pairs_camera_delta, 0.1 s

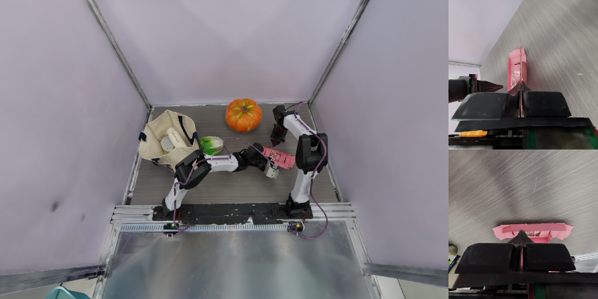R 297 -33 1035, 11 36 93, 91 35 -24, 0. L 258 71 954, 90 19 40, -29 93 21, 1. Camera 951, -3 -50 -87

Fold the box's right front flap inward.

R: position x=+35 y=+8 z=+1 rotation rx=-1.2 ry=-1.9 rz=-1.9 | L: position x=+0 y=+0 z=+0 rotation rx=+0.0 ry=+0.0 rz=+0.1 grip=-1
